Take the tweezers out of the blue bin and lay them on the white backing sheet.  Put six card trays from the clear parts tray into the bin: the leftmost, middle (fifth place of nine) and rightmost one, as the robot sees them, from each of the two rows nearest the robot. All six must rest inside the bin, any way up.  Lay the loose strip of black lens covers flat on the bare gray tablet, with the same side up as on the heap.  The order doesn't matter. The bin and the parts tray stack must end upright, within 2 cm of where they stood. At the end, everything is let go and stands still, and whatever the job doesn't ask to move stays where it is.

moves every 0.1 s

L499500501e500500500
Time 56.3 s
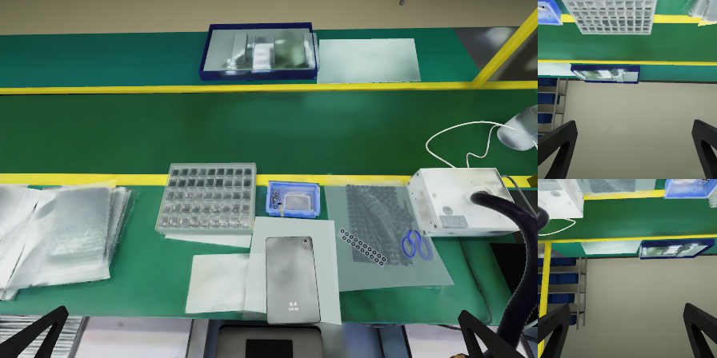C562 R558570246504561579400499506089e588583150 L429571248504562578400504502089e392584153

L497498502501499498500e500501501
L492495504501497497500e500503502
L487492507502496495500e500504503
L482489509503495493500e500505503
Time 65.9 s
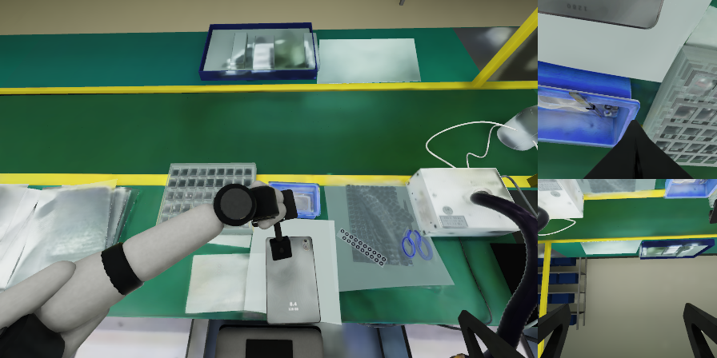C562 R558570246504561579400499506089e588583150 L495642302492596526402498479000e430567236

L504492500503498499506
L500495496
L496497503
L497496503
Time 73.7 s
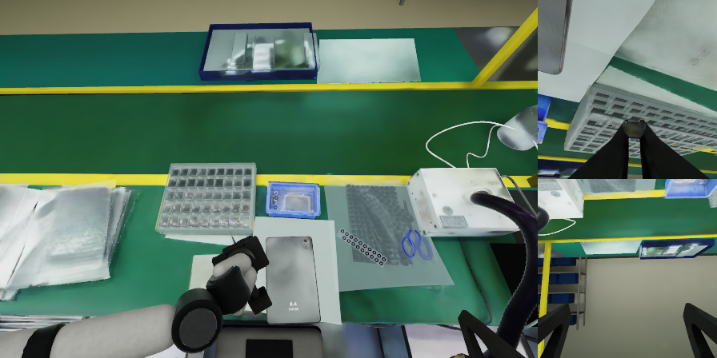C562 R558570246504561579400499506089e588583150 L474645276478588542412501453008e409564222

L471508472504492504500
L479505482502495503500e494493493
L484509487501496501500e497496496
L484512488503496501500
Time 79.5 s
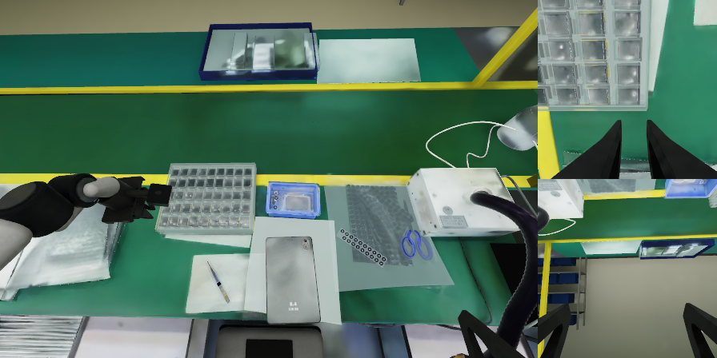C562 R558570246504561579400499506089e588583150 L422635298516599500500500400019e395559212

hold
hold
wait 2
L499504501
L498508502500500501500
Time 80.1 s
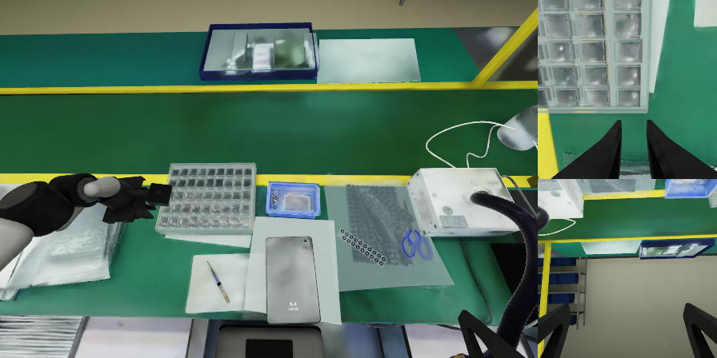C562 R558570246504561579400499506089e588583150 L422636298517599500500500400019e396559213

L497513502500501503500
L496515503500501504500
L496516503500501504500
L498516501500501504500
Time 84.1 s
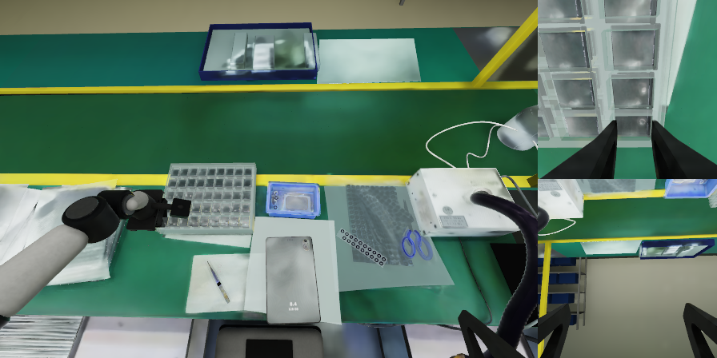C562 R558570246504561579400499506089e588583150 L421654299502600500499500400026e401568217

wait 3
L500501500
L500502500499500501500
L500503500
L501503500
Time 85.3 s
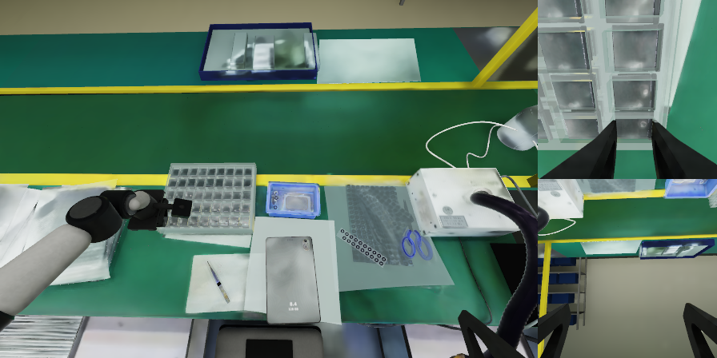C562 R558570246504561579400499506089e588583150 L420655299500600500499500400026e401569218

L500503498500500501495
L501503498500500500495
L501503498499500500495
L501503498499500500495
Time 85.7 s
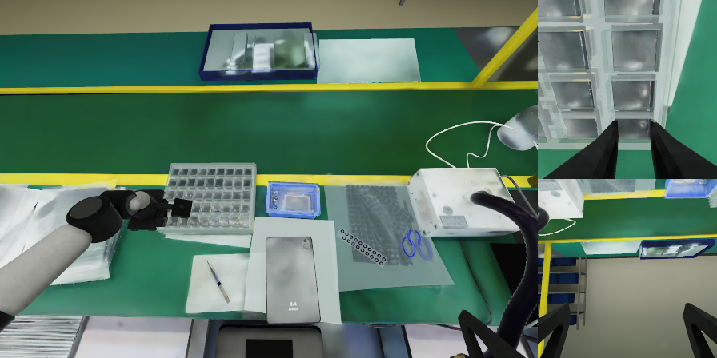C562 R558570246504561579400499506089e588583150 L420655299500600500499500400024e401569218

L501501499500500500508
L501499499
L501495499
L499492499
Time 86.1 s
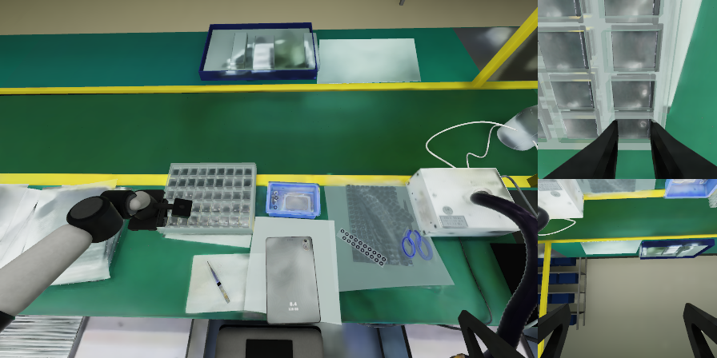C562 R558570246504561579400499506089e588583150 L420655299500600500500500400025e401569218

L500493500
L499495500
L499495500
L499495500
L499495500
L499496500
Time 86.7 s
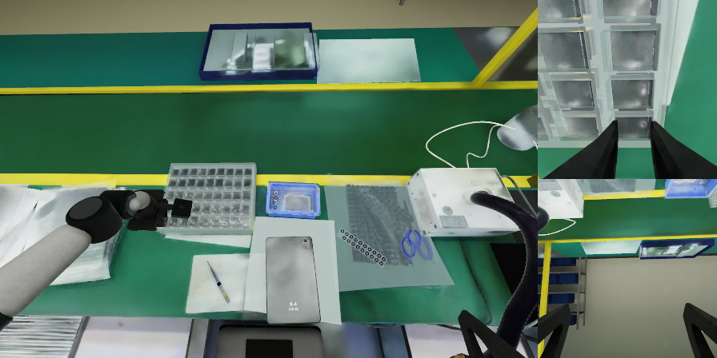C562 R558570246504561579400499506089e588583150 L420654299499600500499500400025e401568218

L500497500
hold
hold
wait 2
L500490500
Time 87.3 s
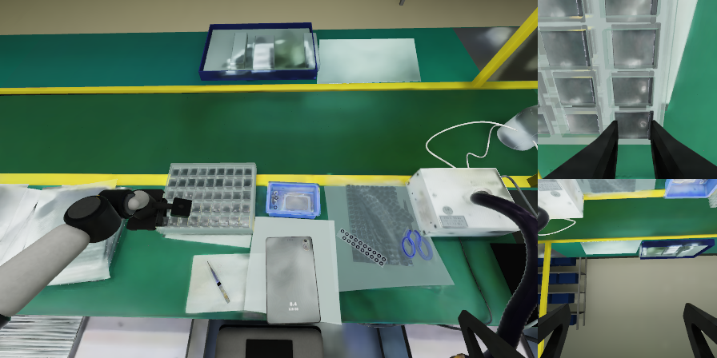C562 R558570246504561579400499506089e588583150 L421653299500600500500500400025e401567217

L500481500
L509471504502501500500
L518468505503501499500
L530480506503501498500
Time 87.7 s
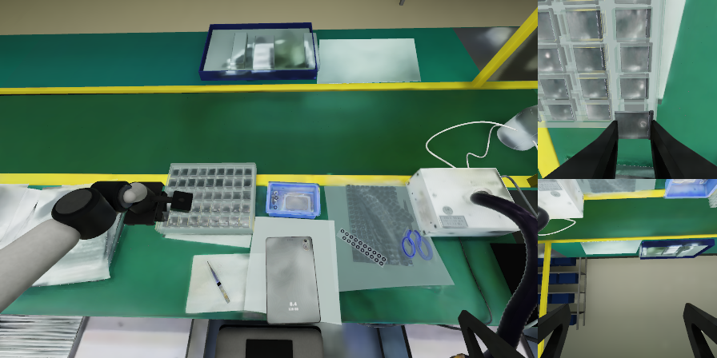C562 R558570246504561579400499506089e588583150 L426643300501600502499502400025e400563217

L533493507503501498500
L539501508502502498500
L530502505501502498500
L528501507503502499500
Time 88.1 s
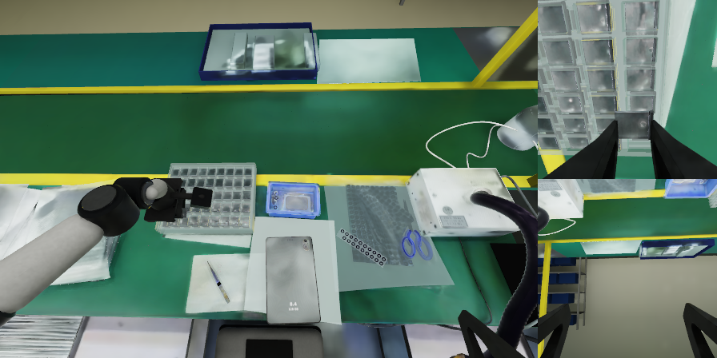C562 R558570246504561579400499506089e588583150 L437642301504600503499503400025e403565220

L529501509504501499500
L540501511504502498500
L530500508503502499500
L527500508503502499500
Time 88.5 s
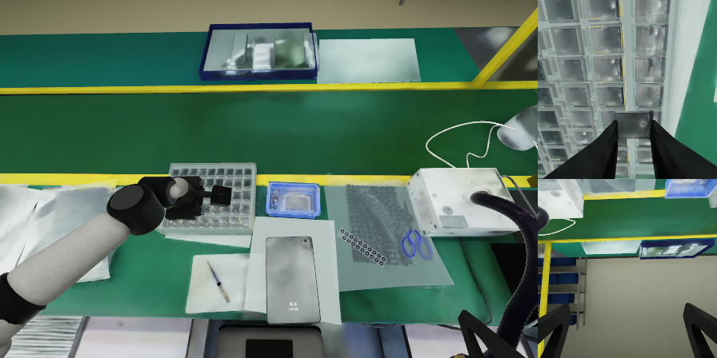C562 R558570246504561579400499506089e588583150 L449642303506600505498505400025e407568224

L529499511504501500500
L539499512504502499500
L527500508503502499500
L523500509504501499500
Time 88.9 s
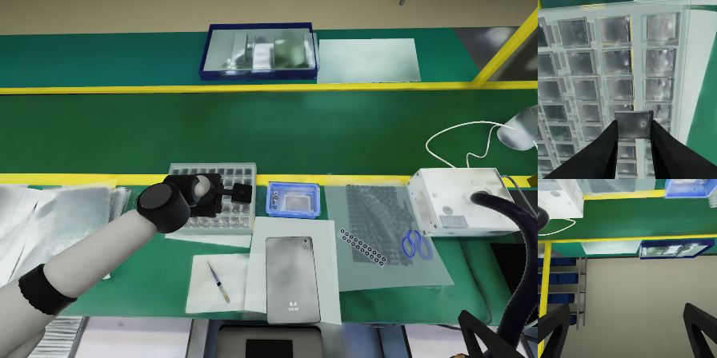C562 R558570246504561579400499506089e588583150 L460642305508599508496508400025e413570227

L526500511504500500500
L539501511504501499500
L530500507503502499500
L526499508503502499500
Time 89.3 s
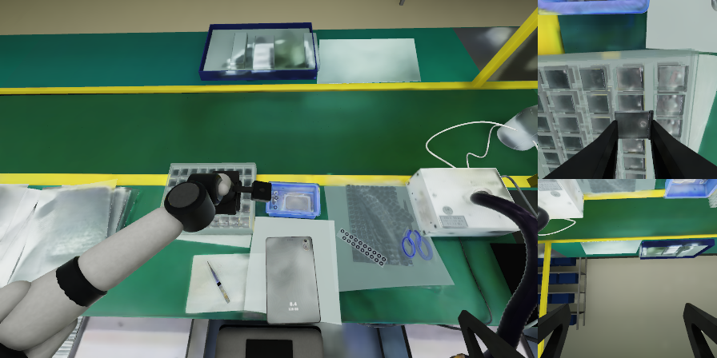C562 R558570246504561579400499506089e588583150 L472642307510599511495511401025e418572230

L527500511504500499500
L538500511504501498500
L529499507503502498500
L525500507503501499500
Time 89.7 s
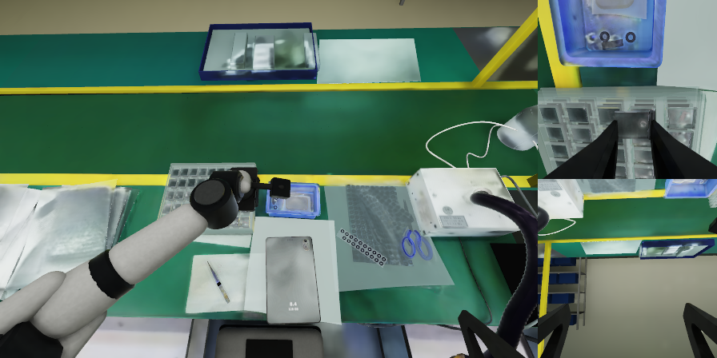C562 R558570246504561579400499506089e588583150 L483642310512598514494514401025e426574234

L527502510504500500500
L539500511504501499500
L531499506503502498500
L527503506503501498500
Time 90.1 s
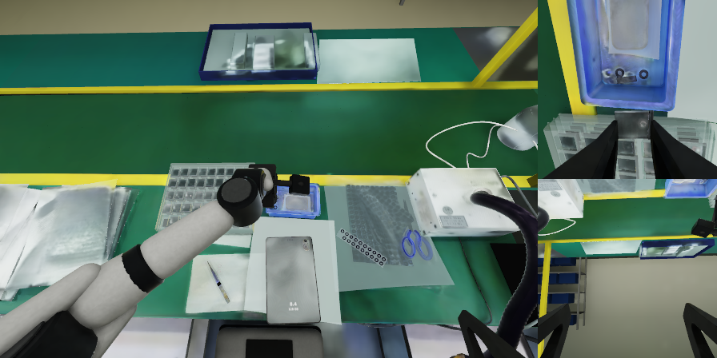C562 R558570246504561579400499506089e588583150 L494642313513598517494518402025e435576236

L527508509503500499500
L538509507503501498500
L532513506503502498500
L517519505
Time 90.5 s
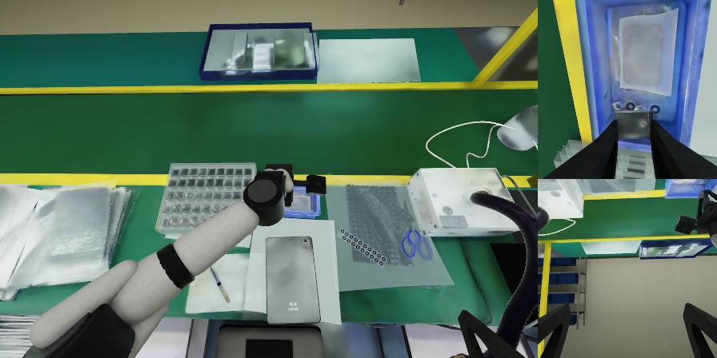C562 R558570246504561579400499506089e588583150 L504646315515597520493521402025e444578237

L506524502
L504521502
L507512502
L508508502
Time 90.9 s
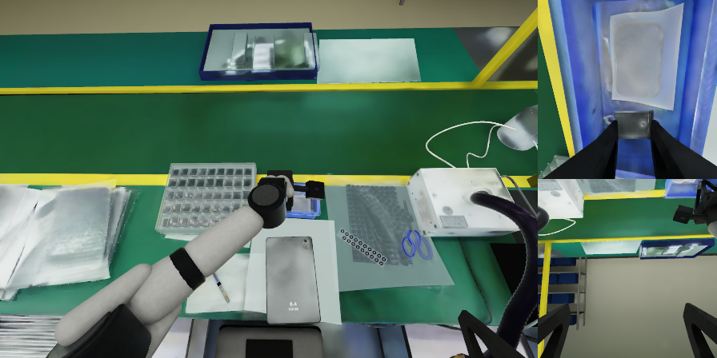C562 R558570246504561579400499506089e588583150 L505653315514597519494520402025e447581237

L505508503
L502510502
L503510501
L504509501
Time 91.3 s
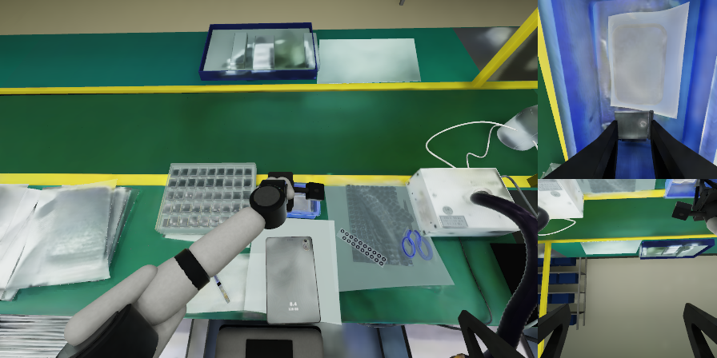C562 R558570246504561579400499506089e588583150 L505656316514597519494520402025e449582237

L504508501
L504507501
L503504502501500500514
L502502501501500500509
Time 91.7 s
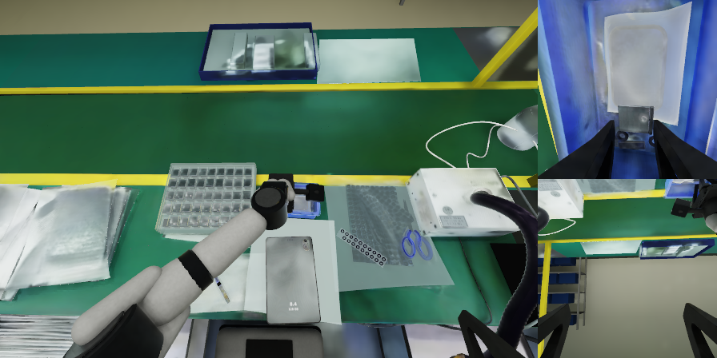C562 R558570246504561579400499506089e588583150 L505658316514597519494520402032e450583236

L503501501
L502501501
L502501501
L502501501
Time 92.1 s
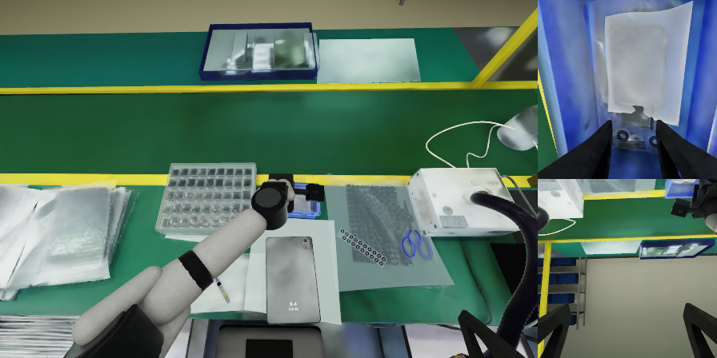C562 R558570246504561579400499506089e588583150 L505658316514597520494521402034e450583236

L502501501
L502500501
hold
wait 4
L500488500
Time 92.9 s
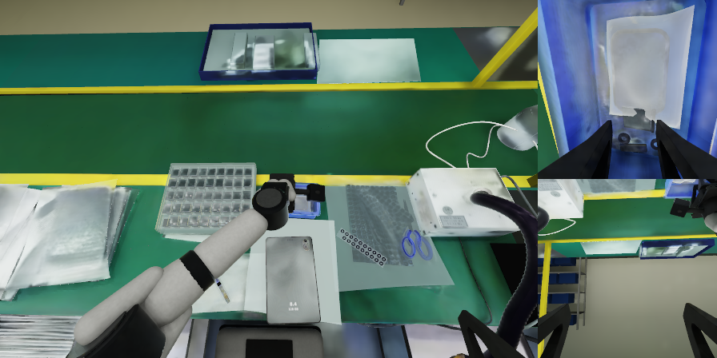C562 R558570246504561579400499506089e588583150 L506658316514597520494521403034e450583237

L500477500
L499462501
L496454501
L479460500499499501495
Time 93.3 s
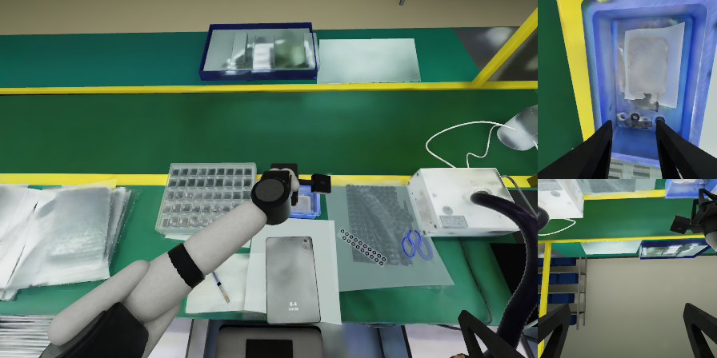C562 R558570246504561579400499506089e588583150 L507643316515597521493522403032e445579237

L463471497497499501495
L451490496496498501495
L451500496496498501495
L460502494496499500495
